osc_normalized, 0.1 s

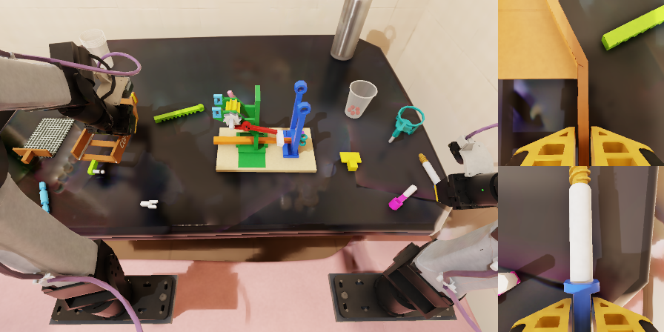R 196 -415 45, 44 4 -90, 6 -100 -1, 10. L 370 301 69, 50 -6 -86, -10 -99 1, 6. Camera -81 11 547, 57 -1 -82, -1 -100 0

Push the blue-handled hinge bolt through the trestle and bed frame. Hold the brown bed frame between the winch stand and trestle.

[0.000, 0.000, 0.000, 0.000, 0.000, 0.000, 1.00, 0.000, 0.000, 0.003, 0.005, 0.002, 0.001, 1.00]
